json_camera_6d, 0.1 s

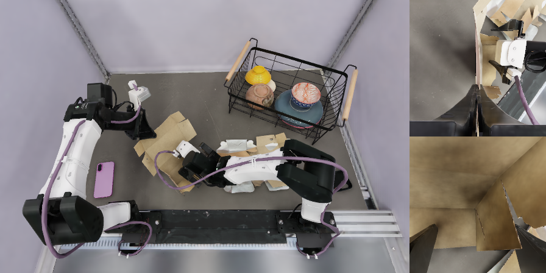R -15 116 872, -35 -14 93, 62 -77 12, 91. L -171 -11 726, 72 1 69, 65 34 -68, 2. Camera 850, -4 -48 -87
{"right": {"position": [-0.015, 0.116, 0.872], "rotation": [-0.699, -0.620, -0.357, 0.623, -0.773, 0.123], "gripper": 0.091}, "left": {"position": [-0.171, -0.011, 0.726], "rotation": [0.241, -0.941, -0.238, 0.646, 0.339, -0.684], "gripper": 0.002}}

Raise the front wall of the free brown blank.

{"right": {"position": [-0.009, 0.119, 0.874], "rotation": [-0.721, -0.610, -0.330, 0.612, -0.783, 0.111], "gripper": 0.092}, "left": {"position": [-0.172, -0.015, 0.725], "rotation": [0.237, -0.939, -0.250, 0.653, 0.344, -0.674], "gripper": 0.000}}
